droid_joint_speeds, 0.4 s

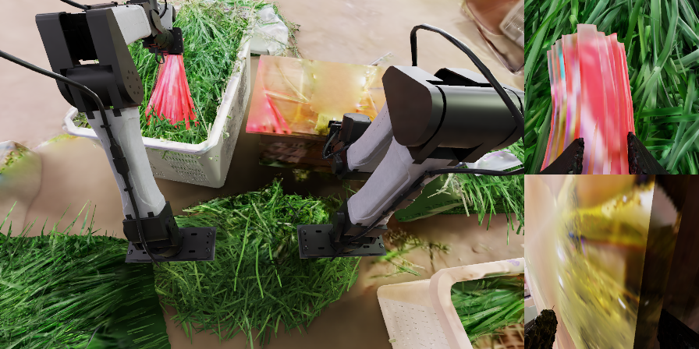R joints -6 100 12 54 1 92, 333 -249 286, 82 -11 -56, -56 7 -83, 65. L joints 6 132 110 -23 4 4, 614 259 392, 70 -1 -71, -1 -100 1, 25. Camera -83 -8 840, 44 -2 -90, -2 -100 0

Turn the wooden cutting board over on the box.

[-0.01, 0.00, 0.00, 0.00, -0.04, -0.01, 0.37, 0.00, 0.00, 0.00, 0.00, 0.00, 0.00, 1.00]
